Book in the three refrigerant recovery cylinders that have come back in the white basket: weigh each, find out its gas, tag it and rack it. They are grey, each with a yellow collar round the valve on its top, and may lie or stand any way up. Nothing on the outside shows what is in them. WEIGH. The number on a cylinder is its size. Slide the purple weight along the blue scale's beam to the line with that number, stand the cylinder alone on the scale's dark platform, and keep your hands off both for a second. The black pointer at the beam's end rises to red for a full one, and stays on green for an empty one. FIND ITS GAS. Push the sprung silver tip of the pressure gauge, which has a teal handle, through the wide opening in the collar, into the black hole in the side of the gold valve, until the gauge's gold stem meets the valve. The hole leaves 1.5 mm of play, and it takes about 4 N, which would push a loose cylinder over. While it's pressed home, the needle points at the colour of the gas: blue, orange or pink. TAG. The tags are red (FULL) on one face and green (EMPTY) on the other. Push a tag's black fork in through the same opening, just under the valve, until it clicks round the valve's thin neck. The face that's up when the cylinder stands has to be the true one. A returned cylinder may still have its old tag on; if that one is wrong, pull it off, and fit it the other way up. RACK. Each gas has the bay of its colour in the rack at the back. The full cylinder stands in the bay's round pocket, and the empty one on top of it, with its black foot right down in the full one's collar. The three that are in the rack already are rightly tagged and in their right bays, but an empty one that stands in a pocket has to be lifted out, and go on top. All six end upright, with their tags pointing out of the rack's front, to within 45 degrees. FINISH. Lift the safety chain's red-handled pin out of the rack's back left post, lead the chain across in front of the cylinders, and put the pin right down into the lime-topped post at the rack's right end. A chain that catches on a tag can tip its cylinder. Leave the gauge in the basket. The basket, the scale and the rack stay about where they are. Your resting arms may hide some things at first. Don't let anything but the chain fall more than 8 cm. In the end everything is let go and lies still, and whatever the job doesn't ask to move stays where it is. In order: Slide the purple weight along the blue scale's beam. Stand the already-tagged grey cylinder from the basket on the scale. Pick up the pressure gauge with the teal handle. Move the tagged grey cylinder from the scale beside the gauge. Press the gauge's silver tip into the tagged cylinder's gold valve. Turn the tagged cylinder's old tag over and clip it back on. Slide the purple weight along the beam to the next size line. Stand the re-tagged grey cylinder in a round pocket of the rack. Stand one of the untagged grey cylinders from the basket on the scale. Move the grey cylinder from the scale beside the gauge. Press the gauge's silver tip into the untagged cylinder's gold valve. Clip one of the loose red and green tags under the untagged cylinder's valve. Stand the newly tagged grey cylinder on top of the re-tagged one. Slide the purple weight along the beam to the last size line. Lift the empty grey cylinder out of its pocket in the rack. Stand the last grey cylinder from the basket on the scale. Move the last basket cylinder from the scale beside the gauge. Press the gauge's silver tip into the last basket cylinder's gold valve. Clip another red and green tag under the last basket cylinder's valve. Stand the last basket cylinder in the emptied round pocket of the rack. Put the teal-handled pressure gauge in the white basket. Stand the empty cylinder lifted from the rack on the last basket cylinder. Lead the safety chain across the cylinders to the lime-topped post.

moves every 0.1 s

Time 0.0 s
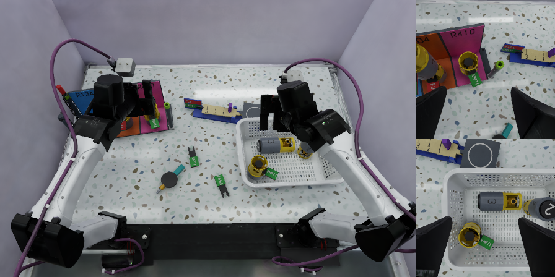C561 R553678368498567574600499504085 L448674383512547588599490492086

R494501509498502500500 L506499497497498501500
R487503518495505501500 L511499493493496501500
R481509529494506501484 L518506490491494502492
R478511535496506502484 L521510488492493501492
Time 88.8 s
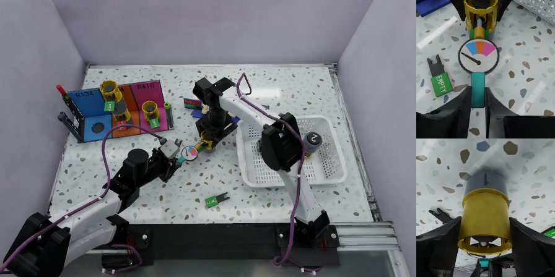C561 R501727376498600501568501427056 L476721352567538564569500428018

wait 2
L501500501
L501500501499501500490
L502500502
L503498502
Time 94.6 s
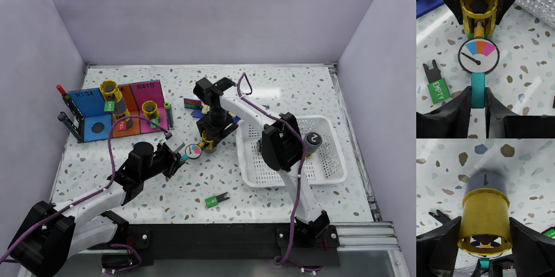C561 R502727376500600501568501426056 L479721354567543561568498427018

R497500500 L472489472
R505501508 L475485476
R509501512502503499490 L486494475501503501490
R508501513503502499490 L496507472500508502490
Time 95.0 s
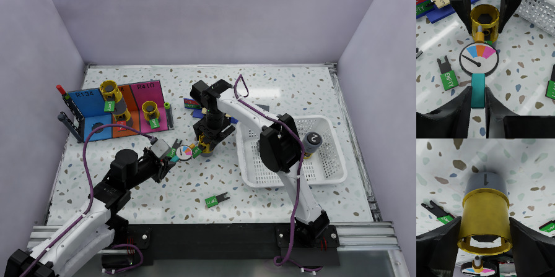C561 R499727373498600497569500428056 L472711348567534566570501428018

R506500512503502499490 L516524472496511504490
R505500511503501499490 L531534475494513504490
R503500509503501499490 L539542480493511505490
R501500508503500499490 L536539490496506503490
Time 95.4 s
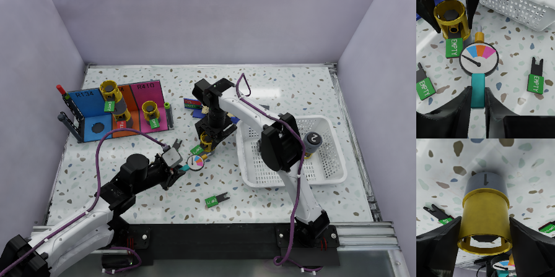C561 R501727374498600497569499427056 L482717342575539553558501418018

R500500506 L531530498499502500490
R500500506 L530522502502501498490
R499500505 L527518503504501496490
R498500504 L524520502504502496490
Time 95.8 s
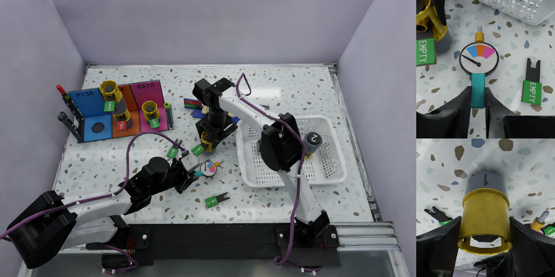C561 R502727375499600499569499427056 L492726342576542549554501416018

R497500503 L517521501504501496490
R497500502 L511521500504502495490
R496500502 L504519497503501496490
R496500502 L500516496502502496490
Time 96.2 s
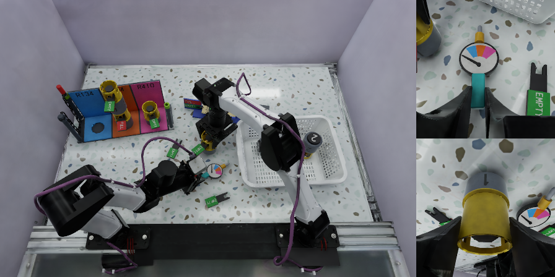C561 R502727375500600499569499427056 L497733343577541549553501415018

R496500501 L498511495502502496490
R497500501 L497510494502502497490
R497500500 L495511492
R498500500 L494511491
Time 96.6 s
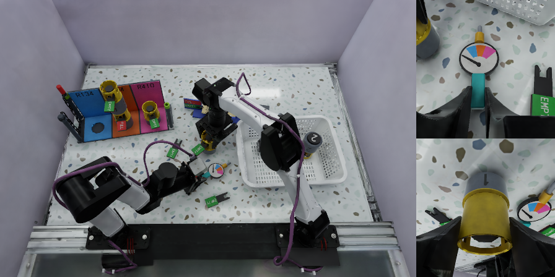C561 R502727375500600499569499427056 L498735344579537550553502415018

R498500500 L493511491
R498500500 L493512490
R498500500 L492511489
R498500500 L491510489498502502490
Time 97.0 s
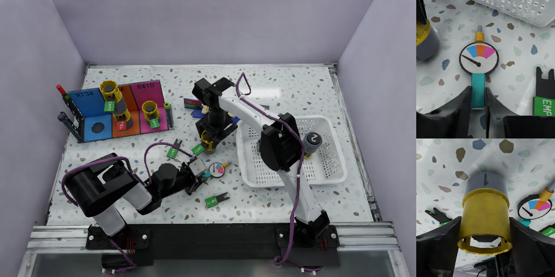C561 R502727375500600499569499427056 L499736345579535550553502415018

L491509488498502502490
R498500500 L490510488498502502490
R498500500 L490510488497502502526
R498500500 L490510488497502503526
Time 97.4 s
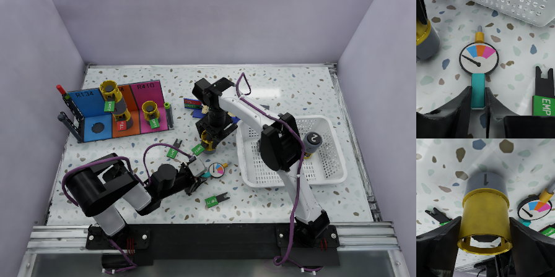C561 R502727375500600499569499427056 L498736344579534550553502415029

L492510490497502503524
L495506493
L497503496
L498502498
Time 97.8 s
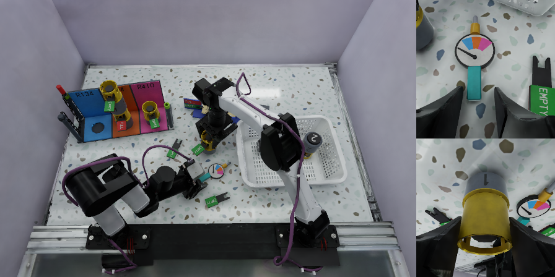C561 R502727375500600499569499427056 L497738342580537548551501414043

hold
L499483500
L499465499
L496456504501497499500
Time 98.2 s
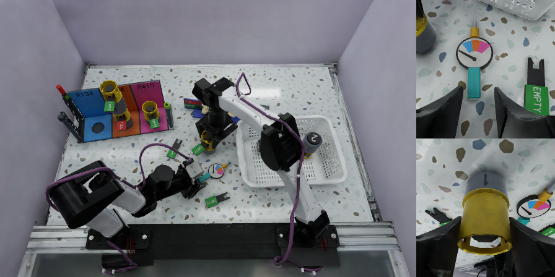C561 R502727375500600499569499427056 L496731341581534549551502414043

L494460510500494499500
L484485521497490503509
L475503530494488505509
L474505533495488503507
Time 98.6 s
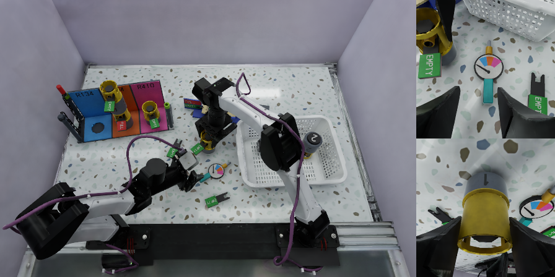C561 R501727376499600500569501427056 L491723347577532555558502419051

R501500497 L482499534498490500508
R502500496 L492494530500494498507
R502500496 L497494529501495497505
R502500496 L499493527502496497500
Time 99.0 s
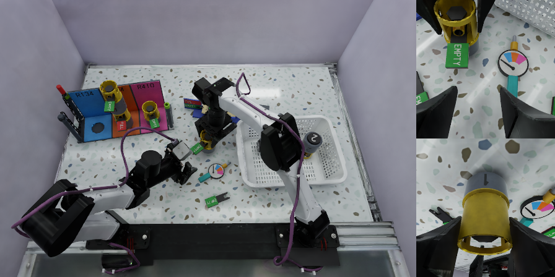C561 R501727376499600501569502427056 L486725354571535561565500424057

R502500496 L501490525504497496500
R502500496 L504486520505498496500
R502500496 L507486519505498496500
R502500496 L509487518505498496500
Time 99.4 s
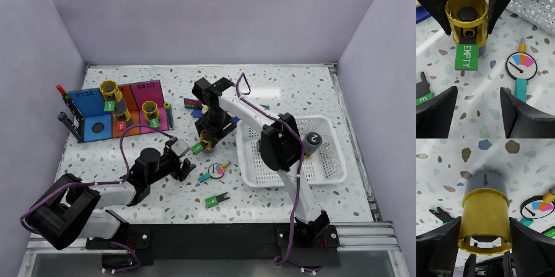C561 R501727376499600501569502427056 L485726357570534562566499425057

R502500496 L510489520505498496500
R502500497 L510491520504497496500
R502500497 L510490520504496496500
R501500498 L509488520505496496500
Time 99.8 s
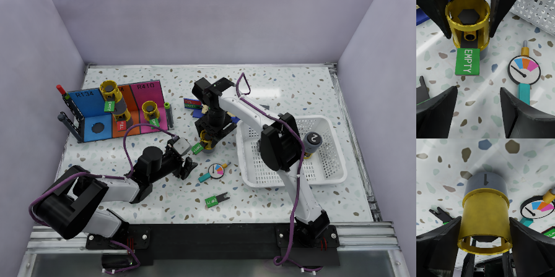C561 R501727376498600501569502427056 L486727359570534563567499425057

R501500498 L507487518505496496500
R501500498 L505487517504496496500
R501500498 L504488515503496497500
R501500498 L504489514503496497500
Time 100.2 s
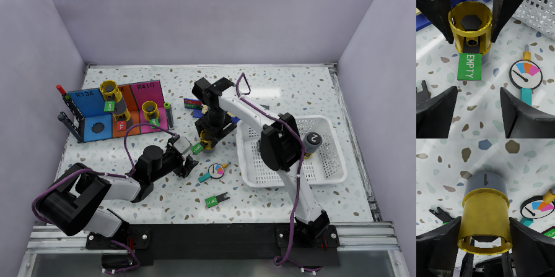C561 R501727376498600501569502427056 L487726360571532563567500426057

R501500498 L504490513502496497500
R501500498 L503491513502496497500
R501500498 L502492511502497498500
R501500498 L501494507501498498500
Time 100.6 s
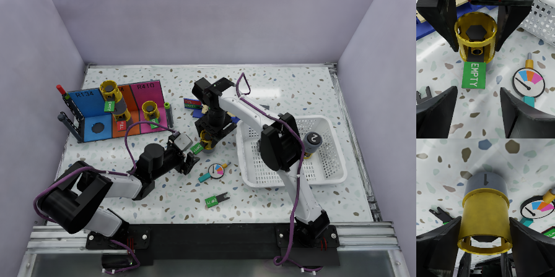C561 R501727376498600501569502427056 L488724363570529565569500427057

R501500498 L500498503
R501500498
R501500498
R501500498
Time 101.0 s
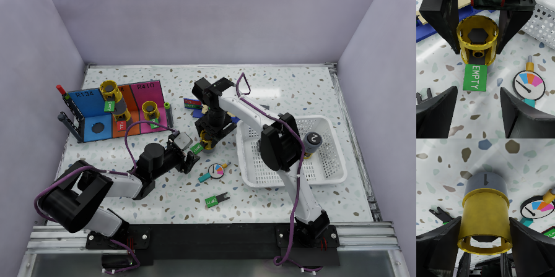C561 R501727376498600501569502427056 L488724363569529566569499428057

R501500498
R501500498
R502500499 L501506504501504500500
R502500499 L501512509501507500500
R502500499 L505513511501508500500
R501500498 L510508510503507500500
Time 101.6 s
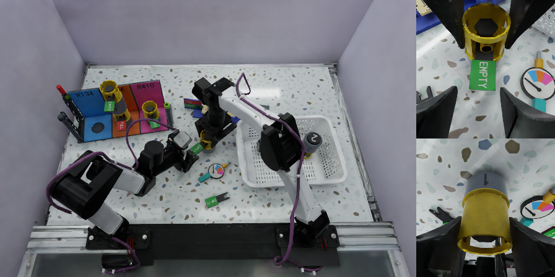C561 R501727376498600501569502427056 L487729366570531564568497427057

L515498506505507499491
L513494505505506499491
L509495501504505500489
L507497497503505500495
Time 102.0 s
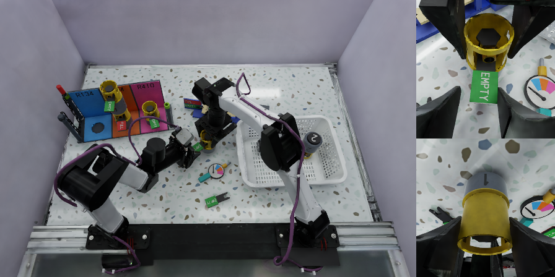C561 R501727376498600501569502427056 L489728369571529564568498426047

L505499496502505501500
L505500495502504501500
L505501495502504501500
L504501495501504501500
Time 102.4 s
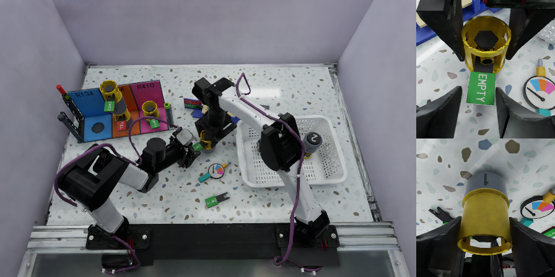C561 R501727376498600501569502427056 L490728369572528563566499425046

L503501496501503501495
L501501497500502501495
hold
hold
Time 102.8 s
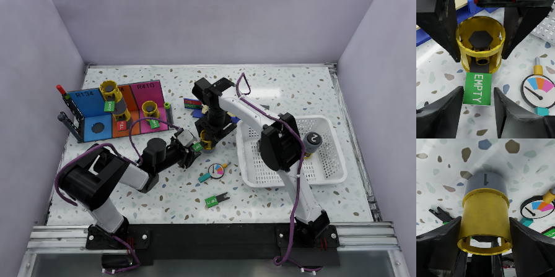C561 R501727376498600501569502427056 L491728368574528562564501423041

hold
hold
L499501499499499500473
L499501499499499500473
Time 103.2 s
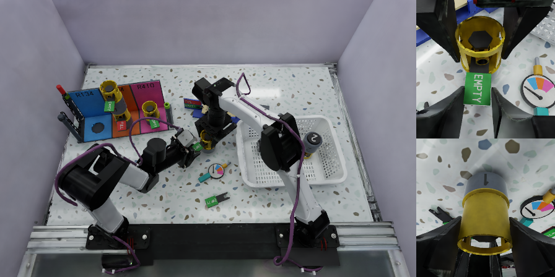C561 R501727376498600501569502427056 L491728368574528562564501423033

L499501499499499500481
L499501500499499500484
L499501500499499500484
L499501500499499500484
L497500494498497502490
L496500489496495504490
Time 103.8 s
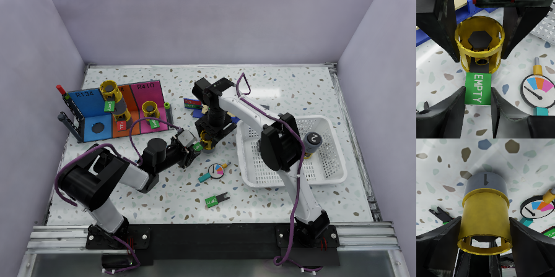C561 R501727376498600500569501427056 L491728368573528562565501424032

L493500485495492506490
L489500484494490507490
R499500506503501500490 L482501482495491505490
R499500511505501500490 L476503482496493503490
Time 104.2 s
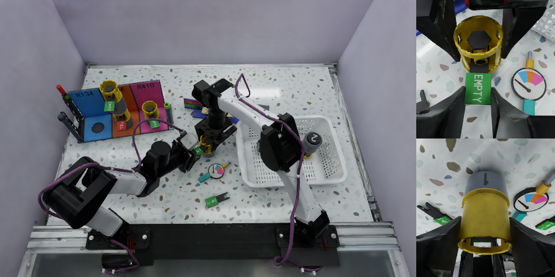C561 R501727372498600494569497428056 L490726362568535564568502427032

R501500515506501500490 L474505484498494501490
R501500515506501500490 L481505490498496501490
R500500515506501500490 L484506493498496501490
R500500514506501500490 L485506494498497501490
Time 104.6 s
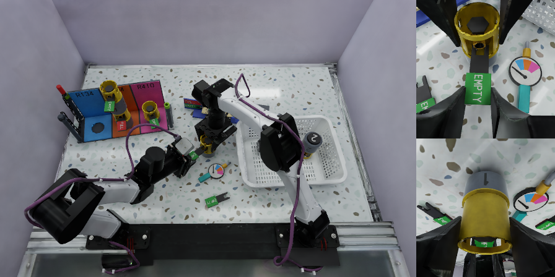C561 R501727372498600494569497428056 L486726358568536565568502427032

R500500514506501500490 L483506493498496501490
R500500514506501500490 L483506494499496500490
R501500513506501500490 L484505494499497500490
R501500512505501500490 L484506495499497500490
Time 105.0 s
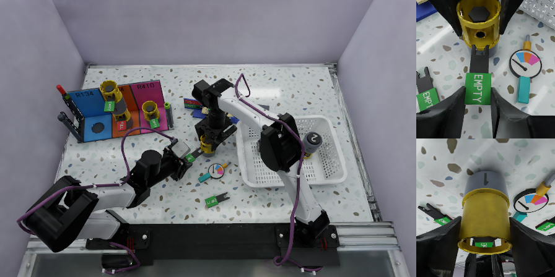C561 R501727373499600496569497428056 L483727356567536565570502428032

R500500510504501500490 L485504495499497500490
R498500507503501501490 L489504496
R496500504 L492505497
R495500502 L493506498
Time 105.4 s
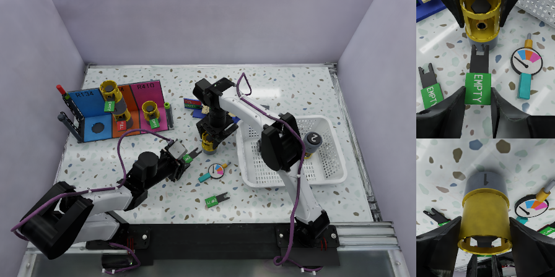C561 R502727375500600498569499427056 L481726355566535566570502429032

R495500501 L494507498
R495500501 L494506498
R495500501 L494506499
R495500501 L495504499
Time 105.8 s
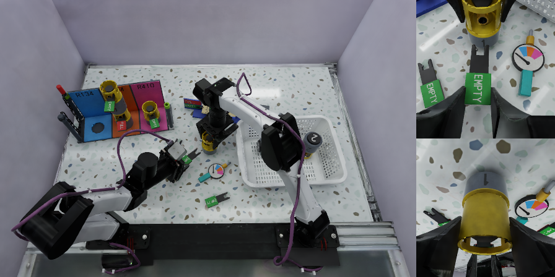C561 R502727375500600499569499427056 L480727355565536567571502430032

R495500501 L497502500
R495500501
R495500501
R496500499
